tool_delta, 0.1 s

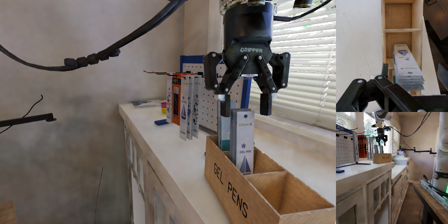R 133 86 300, 3 98 -18, -99 0 -14, 70. Camera 272, 0 27 96, 100 0 0

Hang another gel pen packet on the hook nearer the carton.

R503495510500499498499
